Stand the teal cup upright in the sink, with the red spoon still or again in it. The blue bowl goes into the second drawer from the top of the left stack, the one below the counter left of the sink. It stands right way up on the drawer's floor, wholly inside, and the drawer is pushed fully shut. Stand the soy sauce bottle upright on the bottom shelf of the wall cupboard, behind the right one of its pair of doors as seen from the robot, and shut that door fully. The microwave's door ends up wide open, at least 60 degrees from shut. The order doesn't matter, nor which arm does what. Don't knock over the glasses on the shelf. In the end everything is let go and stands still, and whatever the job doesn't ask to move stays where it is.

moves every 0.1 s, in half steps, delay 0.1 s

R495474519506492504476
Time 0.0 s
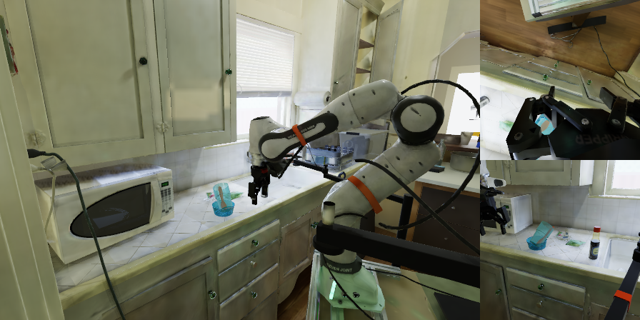C514 R520605484501599511448511415083e619511415

R491448539512484508476
R483406571520472515479
R480374594527464523488
R479354607533458525500
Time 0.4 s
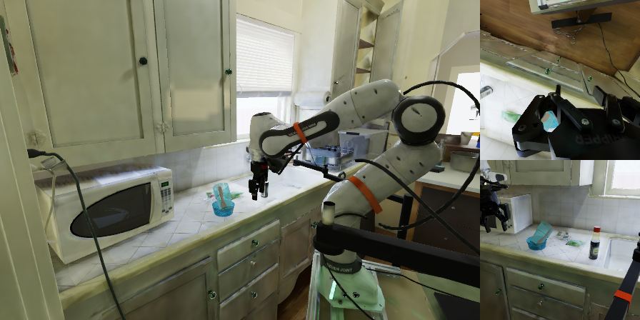C514 R518599489497599516455513412061e620512415

R481346611535456526500
R480346609535456526500
R477346608535454526500
R477348606538456523500
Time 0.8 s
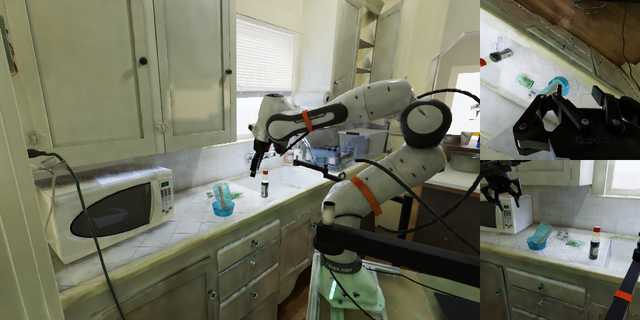C514 R514574507476592531473524407059e626515415

R476346604539456520500
R475346603545458518500
R474344601547460517500
R476342600549464513500
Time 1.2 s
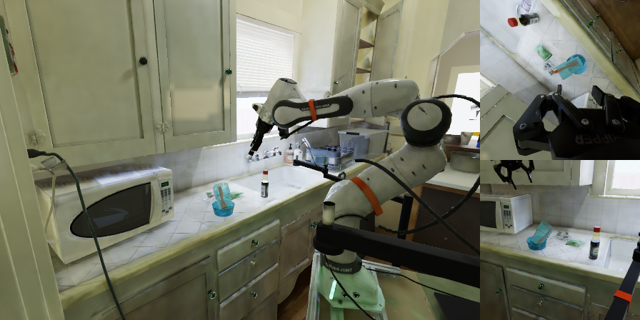C514 R511555520461582541487539409059e628516418

R475342598553466512500
R475340598559470509500
R473340599560474508500
R473338599564478507500
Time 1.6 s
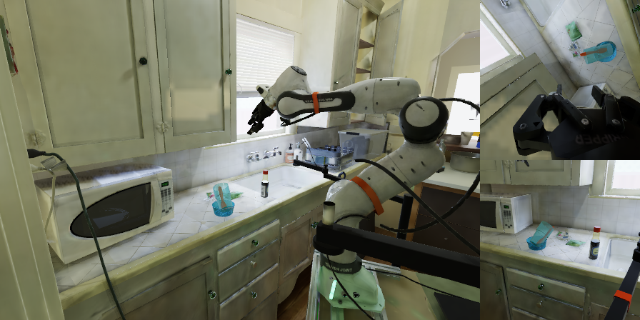C514 R508529535446563555498565424059e629515423

R475336598568480505500
R474334596572482505500
R475334594572484505500
R475334594572486505500
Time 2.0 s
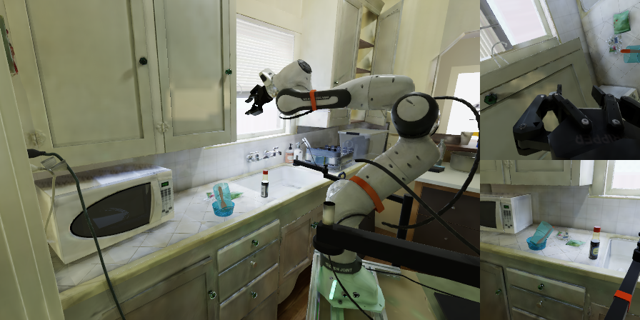C514 R506508546438542566500584446059e627513428

R474334594574486505500
R463334595569490503500
R452336595564492501500
R443354584552496499500
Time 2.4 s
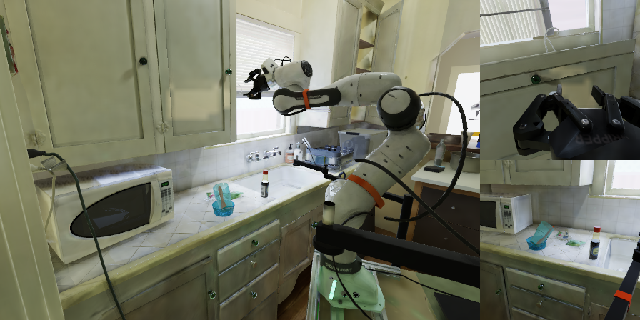C514 R503485559431515571499598478059e622510437

R439372575542498497500
R454410551529502496500
R472440532519502498500
R489460520513504499500
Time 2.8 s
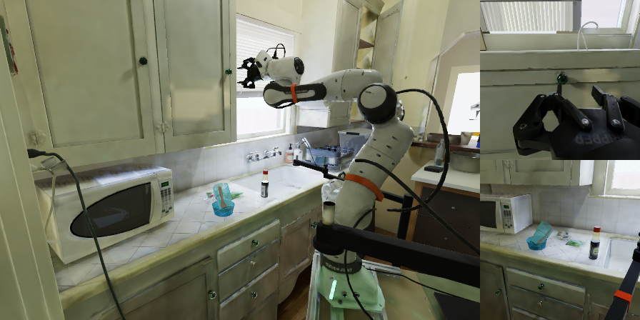C514 R495469568430503571500600496059e613507447

R499474513509502500500
R503480512506502499500
R502482510506502499500
R501486506
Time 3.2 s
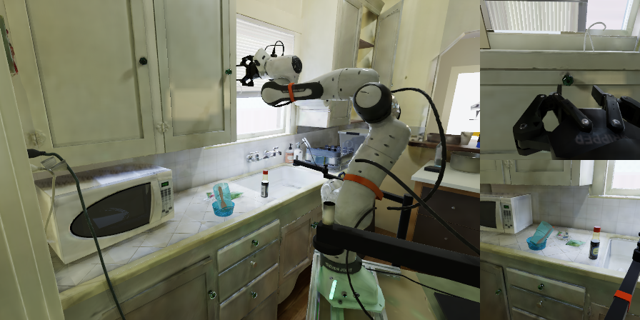C514 R495468569430501572500600498059e611507448

R497490503
R496496502
hold
hold
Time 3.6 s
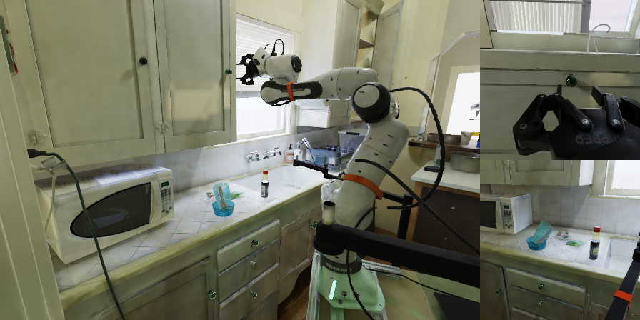C514 R495466569431500572500600500059e610506448

hold
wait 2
R483500516
R464498533
R447496547
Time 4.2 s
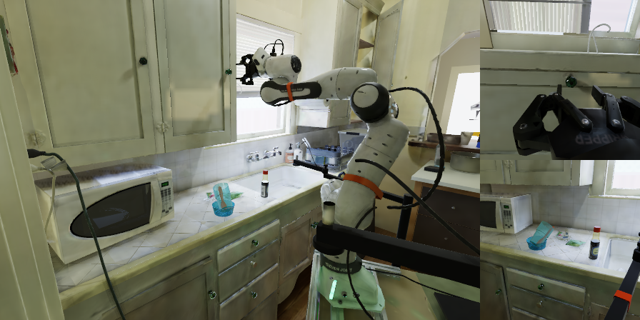C514 R494466570431500572500600500059e608506450

R436492554
R438490553
R445488550
R467488534
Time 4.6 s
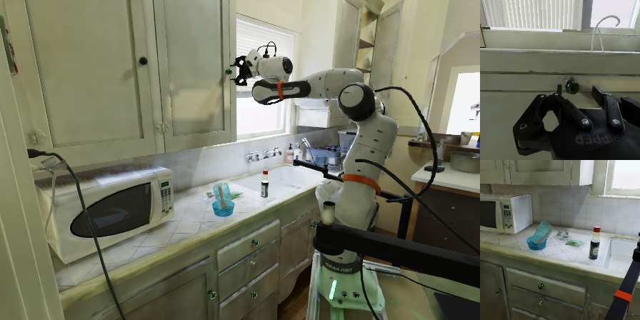C514 R486467578430501571500600499059e601506456

R485488520
R499492512501502502460
R504496509498502501460
R503502507498500501460
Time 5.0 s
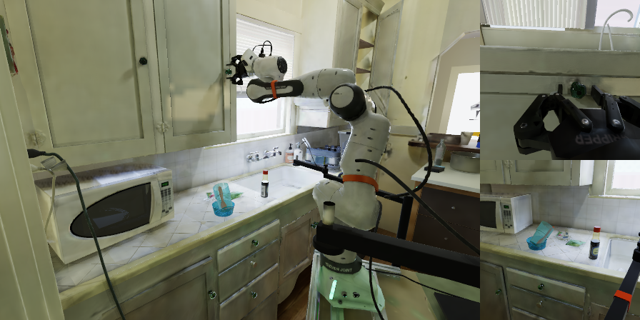C514 R483465580431499572500600501052e596506459

R502504505498500501460
R500506504498500501460
R500500500498500501468
R518500477498502501468
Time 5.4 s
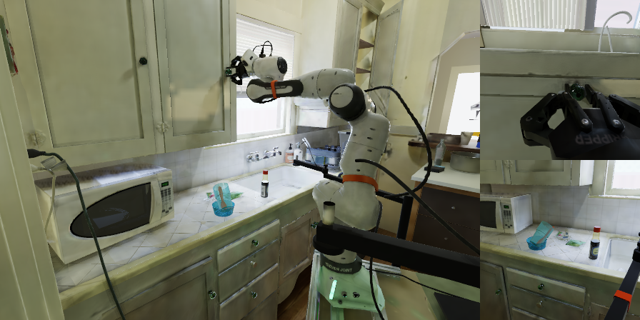C514 R483465581431500572500600501032e596506458

R538500453498504501468
R560500417498506501490
R553500422
R564500398499506503490
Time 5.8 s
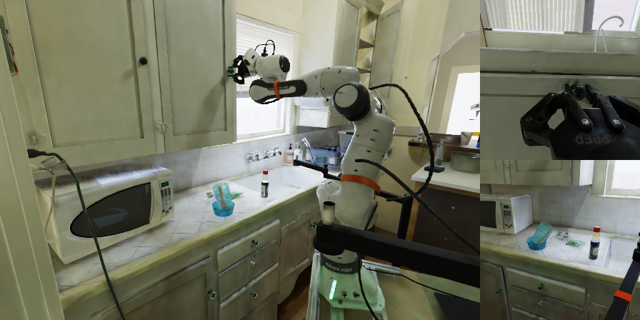C514 R487465576433500574501600500032e599505452

R571500373499506503490
R578500344499508503490
R577500322499508503490
R571500307499508503490
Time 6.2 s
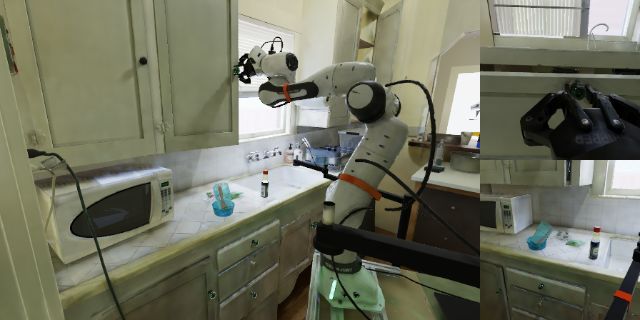C514 R495465563437500577500600500032e605504438

R559500300501508502490
R547500294501508502490
R533500291501510502490
R520500291503510501490
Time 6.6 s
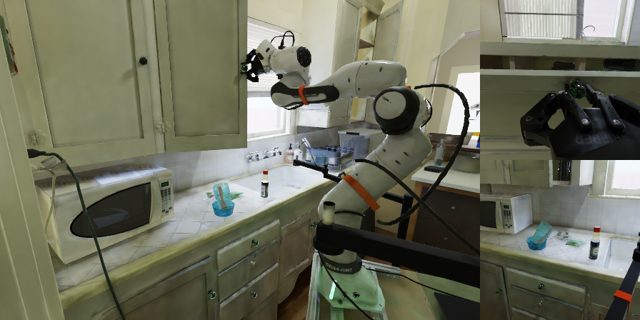C514 R504465537441501581500600499032e615510415

R503500293503510501490
R492498296503510503490
R477498303505512502490
R465498310505512502490
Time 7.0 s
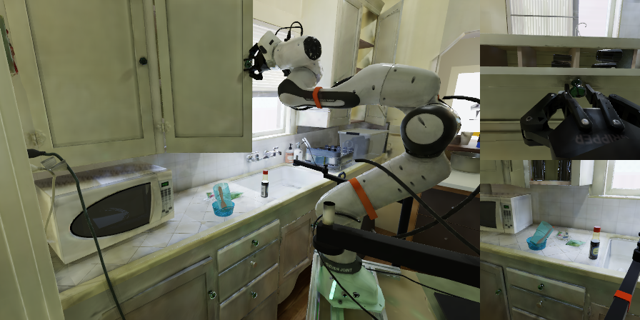C514 R505465514445502583501600498032e621518401

R451498318505512502490
R441498329504512505490
R430498341504514505490
R424498352502516504490
